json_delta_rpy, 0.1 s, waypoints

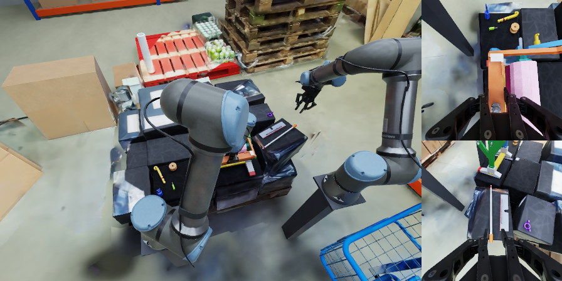R 574 -523 183, -20 44 -87, 91 41 1, 34. L 311 30 185, 1 26 -97, 100 0 1, 37. Camera -264 245 1146, 59 -12 -79, -22 -98 -1

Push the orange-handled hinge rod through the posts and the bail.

{"right": {"position": {"x": 1.5, "y": -7.0, "z": -8.7}, "rotation": {"roll": -0.1, "pitch": 0.1, "yaw": 0.1}}, "left": {"position": {"x": 0.1, "y": 0.0, "z": 0.0}, "rotation": {"roll": -0.1, "pitch": 0.0, "yaw": -0.1}, "grip": 0.00}}
